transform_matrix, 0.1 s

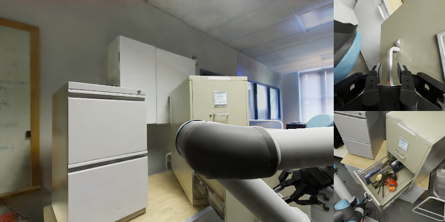R 205 -156 245, 70 22 -67, 70 -36 61, 29. Camera -27 518 539, 80 -59 3, -59 -80 -2
matrix: 0.108 0.701 0.705 0.205 0.905 -0.362 0.222 -0.156 0.411 0.614 -0.674 0.245; gripper: 0.029

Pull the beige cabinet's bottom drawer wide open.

matrix: 0.108 0.700 0.706 0.191 0.906 -0.362 0.221 -0.161 0.410 0.615 -0.673 0.259; gripper: 0.070
